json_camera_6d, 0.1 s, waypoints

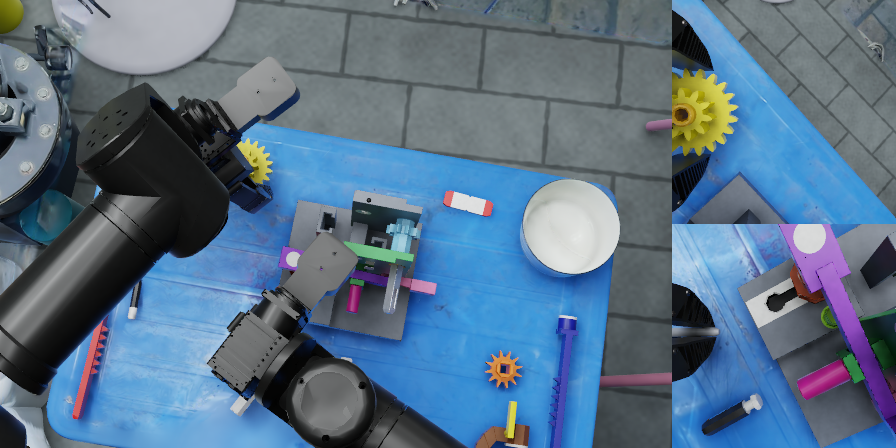R -66 153 1047, 0 20 98, 79 60 -12, 8. L -110 -66 1084, 21 5 98, 58 80 -16, 69. Camera 1089, 0 -21 -98
{"right": {"position": [-0.066, 0.153, 1.047], "rotation": [0.610, -0.776, 0.161, 0.793, 0.597, -0.123], "gripper": 0.008}, "left": {"position": [-0.110, -0.066, 1.084], "rotation": [0.789, -0.599, -0.137, 0.578, 0.800, -0.161], "gripper": 0.069}}

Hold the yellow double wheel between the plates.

{"right": {"position": [-0.066, 0.156, 1.059], "rotation": [0.603, -0.782, 0.155, 0.797, 0.590, -0.127], "gripper": 0.000}, "left": {"position": [-0.108, -0.066, 1.084], "rotation": [0.788, -0.599, -0.141, 0.579, 0.799, -0.162], "gripper": 0.028}}
